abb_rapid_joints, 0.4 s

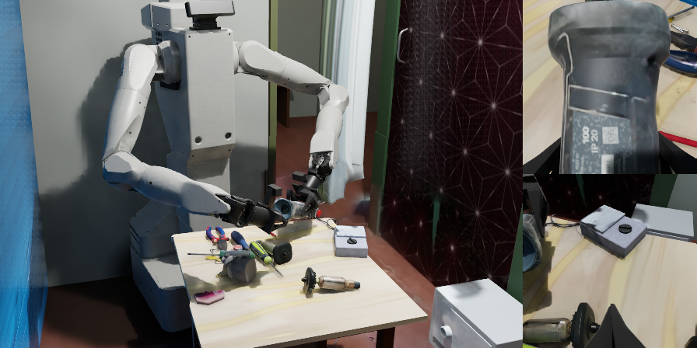R joints -38 -26 47 71 -19 -7 68, 622 19 164, -10 89 -44, 99 11 -2, 0. L joints 12 66 -49 -111 39 10 23, 443 170 104, 34 -75 -57, -91 -42 1, 64. Camera 1925 -765 881, -83 45 -34, 48 88 0
T_ROB_R: MoveAbsJ [-38.2,-25.9,46.9,71.4,-18.9,-7.0,68.4], vmax, fine, tool0;
T_ROB_R: g_MoveTo 0.0;
T_ROB_L: MoveAbsJ [11.6,66.1,-49.3,-110.5,39.1,10.3,22.7], vmax, fine, tool0;
T_ROB_L: g_MoveTo 63.6;

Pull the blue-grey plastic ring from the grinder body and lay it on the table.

T_ROB_R: MoveAbsJ [-37.8,-27.6,48.7,75.4,-20.0,-3.2,76.5], vmax, fine, tool0;
T_ROB_L: MoveAbsJ [11.6,66.1,-49.3,-110.6,39.1,10.2,22.7], vmax, fine, tool0;
T_ROB_L: g_MoveTo 22.8;
